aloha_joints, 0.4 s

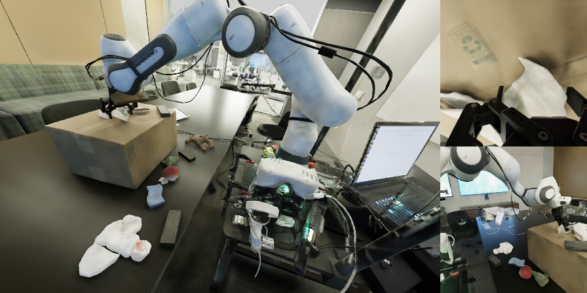R joints 13 49 -10 -76 -7 144 32, 821 60 283, 33 -13 -94, 34 94 -1, 87. Camera 193 565 595, 17 -83 -53, -95 -29 15
[0.227, 0.850, -0.166, -1.330, -0.114, 2.506, 0.563, 0.99]

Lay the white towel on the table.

[0.216, 0.873, -0.158, -1.301, -0.096, 2.513, 0.535, 1.00]
